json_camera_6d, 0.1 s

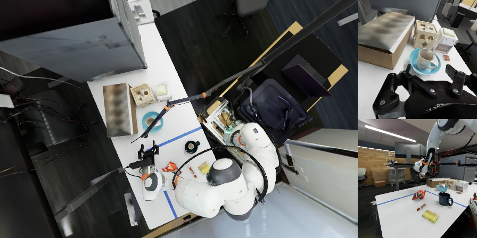R -218 166 878, -18 -82 54, 93 -32 -18, 88. Camera 1081, 0 -4 -100
{"arm": {"position": [-0.218, 0.166, 0.878], "rotation": [-0.322, -0.469, -0.822, 0.930, -0.318, -0.183], "gripper": 0.088}}

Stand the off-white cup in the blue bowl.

{"arm": {"position": [-0.220, 0.164, 0.879], "rotation": [-0.323, -0.471, -0.821, 0.931, -0.317, -0.184], "gripper": 0.088}}
